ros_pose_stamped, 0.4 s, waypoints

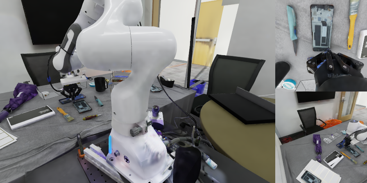R 593 29 20, 0 0 -100, 4 100 0, 3. Camera -315 224 433, 72 -58 -38, -63 -78 0
pose: {position: {x: 0.5927, y: 0.0294, z: 0.0196}, orientation: {x: -0.022, y: -1.000, z: -0.001, w: 0.000}}
gripper: {position: 0.0029}

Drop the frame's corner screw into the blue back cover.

pose: {position: {x: 0.5898, y: 0.0278, z: 0.0311}, orientation: {x: -0.022, y: -1.000, z: -0.002, w: 0.004}}
gripper: {position: 0.0000}
